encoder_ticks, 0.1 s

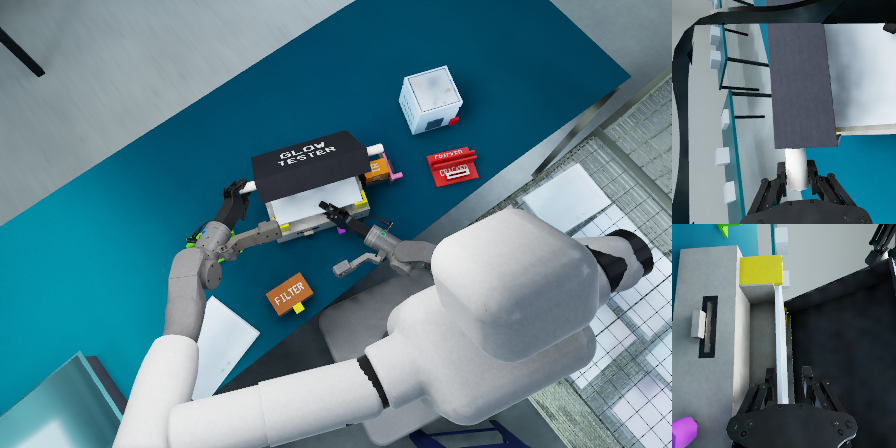R joints 8 13 -65 -75 -62 26 -25, 409 100 116, 85 53 -3, 4 -1 100, 31. L joints 57 104 -22 -103 -6 -17 6, 488 264 267, 68 -59 -44, -50 6 -86, 23. Camera 64 237 1263, 24 -12 -96, -43 -90 1
2138,2196,1307,1192,1339,2344,1758,31,2694,3228,1794,874,1978,1851,2117,23

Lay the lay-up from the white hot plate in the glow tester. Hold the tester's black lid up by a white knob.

2117,2219,1302,1166,1335,2352,1754,32,2694,3228,1794,874,1978,1851,2117,23
